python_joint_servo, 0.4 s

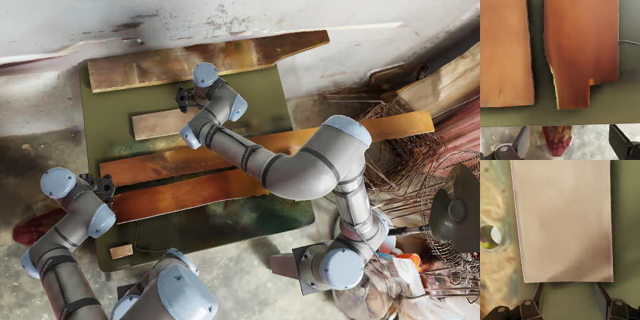R joints -54 -130 -86 -55 90 -53, 638 -9 14, 0 0 -100, 100 -3 0, 60. L joints -54 -83 -137 -50 90 127, 362 404 89, 1 1 -100, -100 2 -1, 88. Camera 120 86 1239, 25 -15 -96, -20 -97 10
right.servo_j([-0.944, -2.261, -1.495, -0.960, 1.568, -0.918])
right.gripper.move(0.060)
left.servo_j([-0.935, -1.440, -2.382, -0.879, 1.571, 2.218])
left.gripper.move(0.088)

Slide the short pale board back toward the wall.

right.servo_j([-0.902, -2.295, -1.437, -0.987, 1.570, -0.877])
left.gripper.move(0.087)
